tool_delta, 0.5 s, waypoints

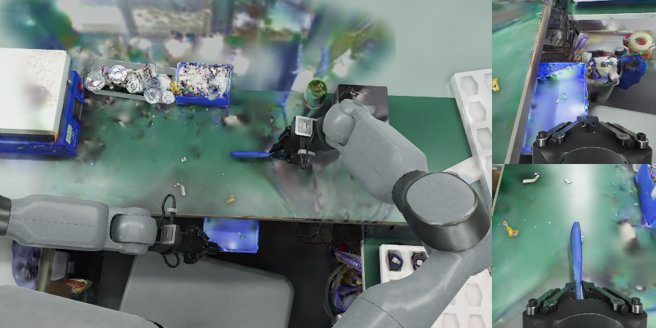R 68 1150 393, -45 89 9, 4 -8 100, 11. L -63 1235 159, 64 77 -3, -4 0 -100, 3. Camera 1184, 0 95 30, 100 0 0

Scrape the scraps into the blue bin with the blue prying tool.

R515538539499501499489 L499502500499500500497
